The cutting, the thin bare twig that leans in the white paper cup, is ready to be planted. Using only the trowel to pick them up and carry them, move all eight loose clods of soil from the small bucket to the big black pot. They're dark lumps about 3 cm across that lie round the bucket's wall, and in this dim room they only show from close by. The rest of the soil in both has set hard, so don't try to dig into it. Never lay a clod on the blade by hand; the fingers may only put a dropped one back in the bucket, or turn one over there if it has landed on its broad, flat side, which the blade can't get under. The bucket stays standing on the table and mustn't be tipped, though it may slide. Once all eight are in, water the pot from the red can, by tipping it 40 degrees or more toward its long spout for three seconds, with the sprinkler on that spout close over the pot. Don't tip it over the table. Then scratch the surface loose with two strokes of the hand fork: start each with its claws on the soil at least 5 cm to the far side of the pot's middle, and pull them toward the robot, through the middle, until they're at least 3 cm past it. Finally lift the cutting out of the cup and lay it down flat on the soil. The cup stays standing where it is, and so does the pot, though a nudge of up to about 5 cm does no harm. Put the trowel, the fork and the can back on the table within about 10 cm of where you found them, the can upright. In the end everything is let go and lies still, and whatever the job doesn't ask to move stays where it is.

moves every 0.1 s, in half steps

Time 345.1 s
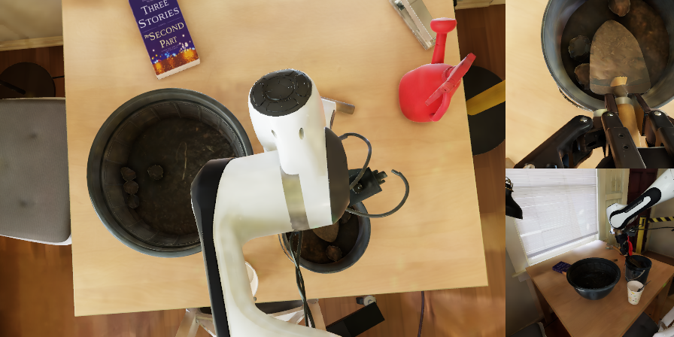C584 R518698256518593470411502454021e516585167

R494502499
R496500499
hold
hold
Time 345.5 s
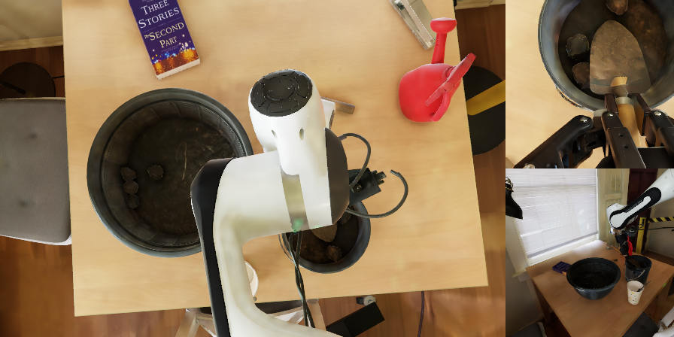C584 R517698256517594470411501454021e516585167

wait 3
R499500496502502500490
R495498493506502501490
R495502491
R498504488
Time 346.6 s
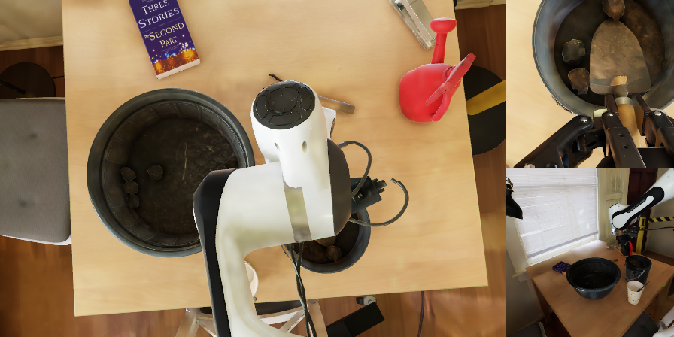C584 R517699253517594470411501454021e517583165

R511512481493502493490
R515510482491502491490
R521506485491502491490
R526504488491502491490
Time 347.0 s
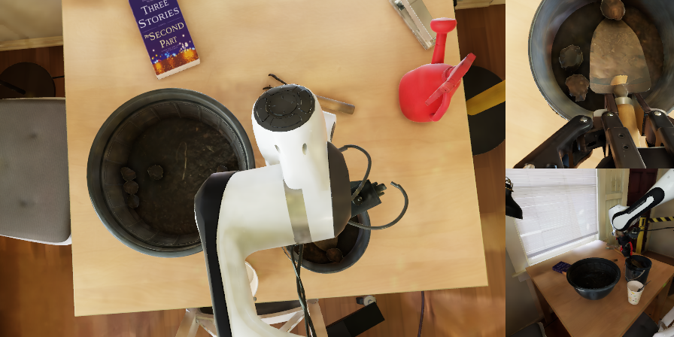C584 R517700251517593469411501454021e517583165

R522502485491502491490
R517502484491502491490
R509502481491500491490
R502502476491500491490
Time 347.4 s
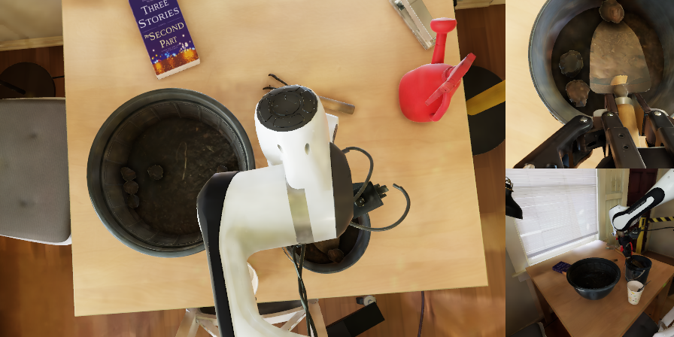C584 R518700250517593467411500454021e517583165

R503502478492500489490
R505502483492500489490
R512500488492500489490
R519498495490500488490
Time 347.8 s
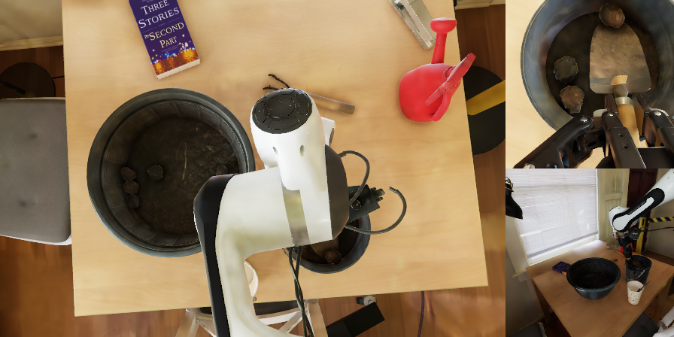C584 R517701248518592465411500454021e517583165

R519498497492500489490
R518498501492500489490
R517498505494500489490
R517498505494500489490
R516498504494500489490
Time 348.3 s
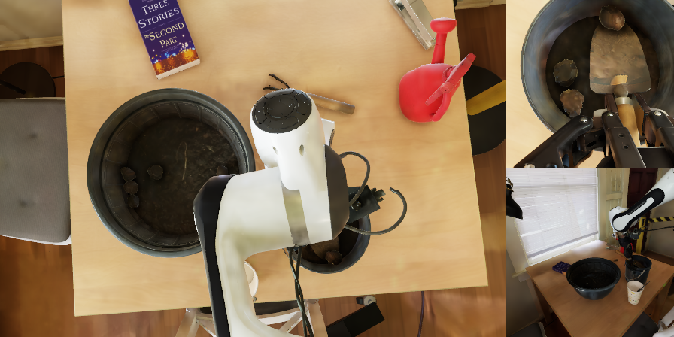C584 R518701247518592464411500454021e517583165

R516498504494500489490
R514500504493500491490
R510502503495500493490
R506504503
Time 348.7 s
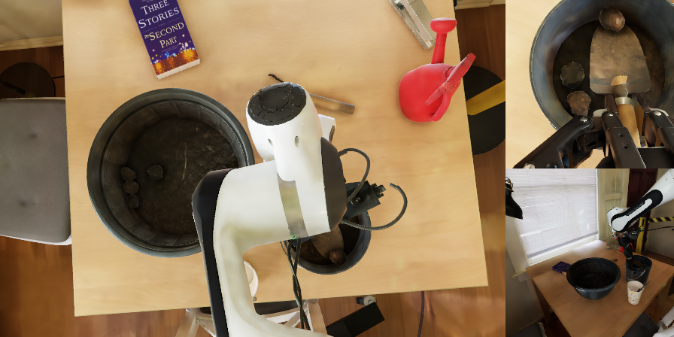C584 R519700248522590462411502454021e516584166

hold
hold
hold
hold
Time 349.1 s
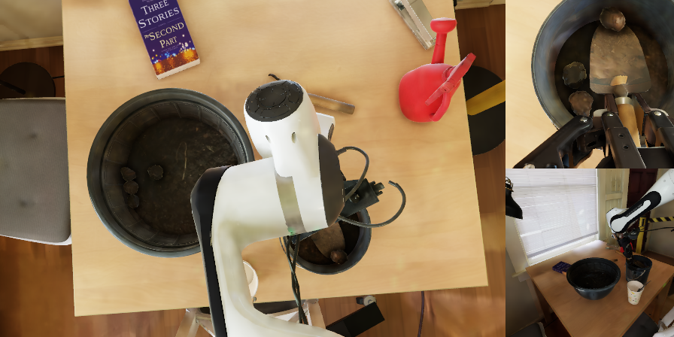C584 R520701248523589462411503454021e515585167

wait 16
R495498503496500499490
R493496509492500499490
R492494511486500496490
R492492515481500495490
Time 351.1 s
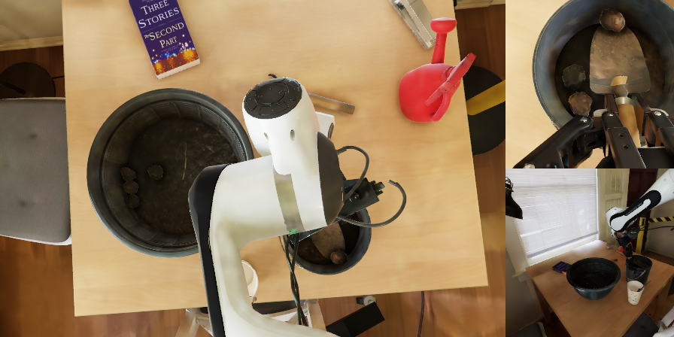C584 R519699247523589460411503454021e515586168

R493498517475500492490
R493504521473498490490
R494510523472498488490
R494510525470498485490
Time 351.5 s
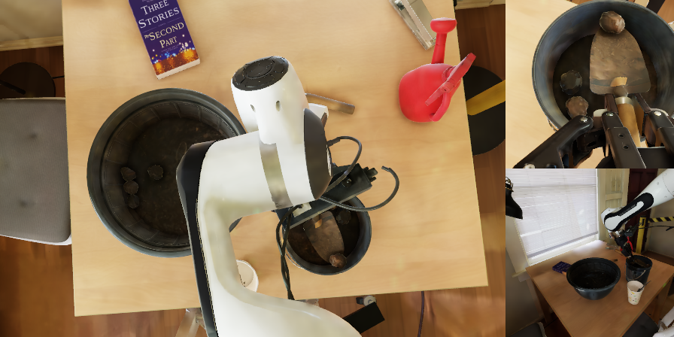C584 R518697247526583450411501455021e513592173

R495510530470498485490
R497508532472498486490
R496506538474496486490
R496504542476496486490
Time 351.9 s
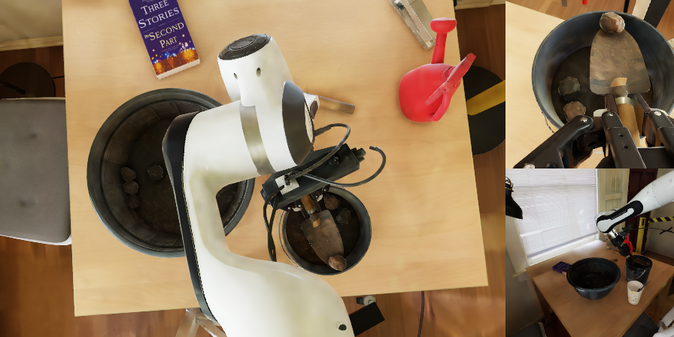C584 R517696248531573439411500455021e511603180

R496490542479496489490
R496480540483496489490
R499476534487496492490
R499478530491496493490
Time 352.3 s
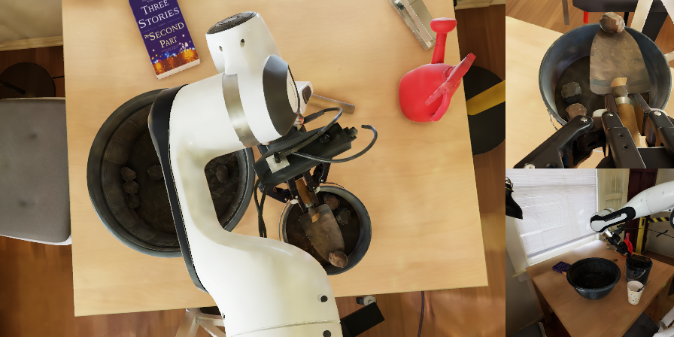C584 R516691251534567434411500455021e509615186

R500492524495496495490
R503504521496496497490
R506512515e499566518
R506514511
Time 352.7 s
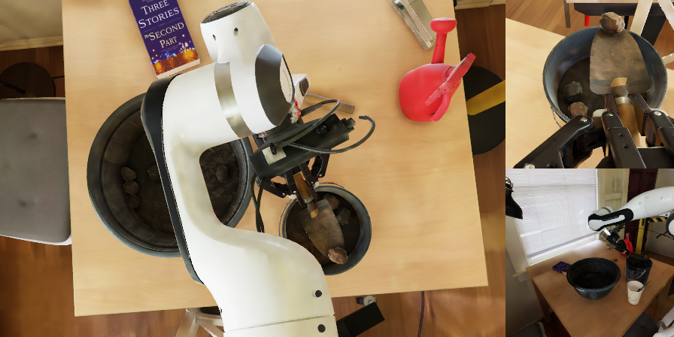C584 R516689253535566433411500454021e509621188

R507514509
R507514507
R505512509
R502508510
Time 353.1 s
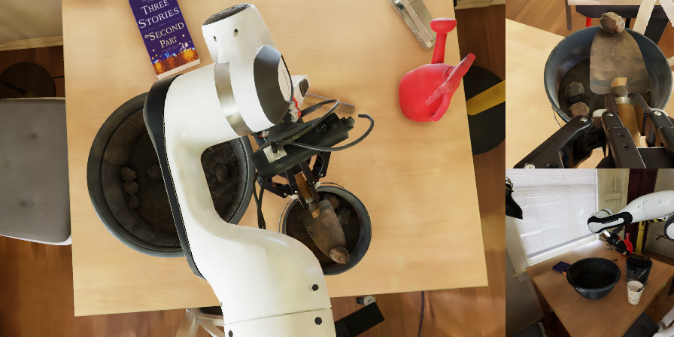C584 R516691253536564432412500453021e509624188

R500500510
R499494508
R499490504
R500492502
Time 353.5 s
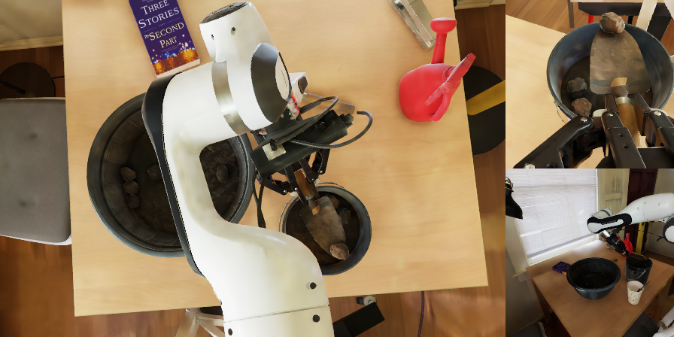C584 R516691254536565433412501453021e509627189

R500496498e502500500
hold
R501500496
R501500496
R499500496
R499500496
R499500496
R499500496
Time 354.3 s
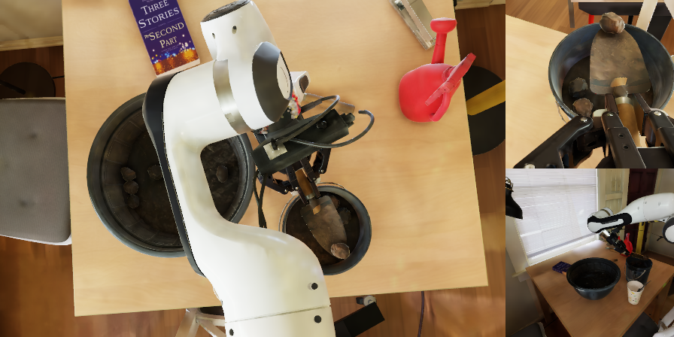C584 R517690254536565433412501453021e509626189

R499500496
hold
hold
hold
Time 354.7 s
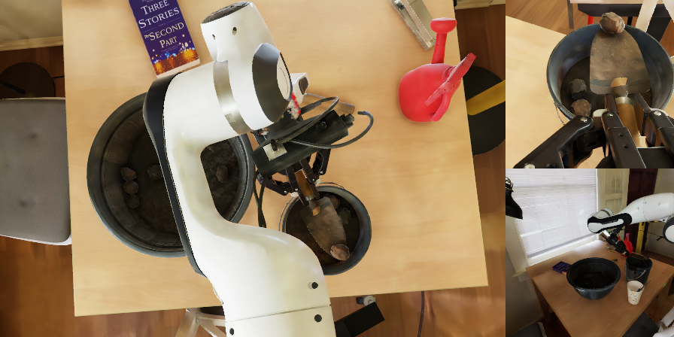C584 R517691254536564433412500453021e509626189

hold
hold
hold
R499504504
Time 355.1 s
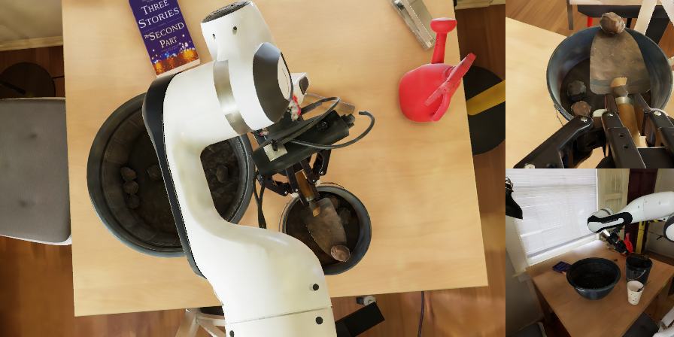C584 R517690254536564432412500453021e509625189

R499506504
R499506504
R489506504502492498490
R479504507502484498490
R455502505500462498490e453458477
